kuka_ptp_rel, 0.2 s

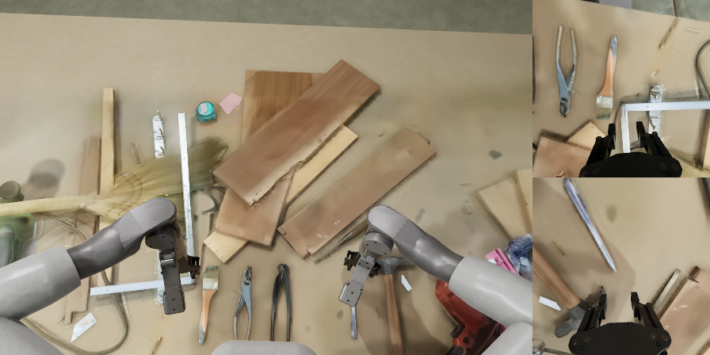R joints 102 47 -122 -98 -1 -18 64, 386 -209 62, -4 2 -100, 38 93 1, 36. L joints -128 53 135 -113 -14 -30 -72, 320 226 144, -14 -3 -99, -22 98 0, 31. Camera 67 12 1170, 46 3 -89, 7 -100 0

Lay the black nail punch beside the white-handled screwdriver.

R: PTP_REL {A1 -1.52, A2 -2.91, A3 0.88, A4 7.91, A5 4.96, A6 -0.68, A7 1.04}
R: GRIP(35.9)
L: GRIP(31.6)
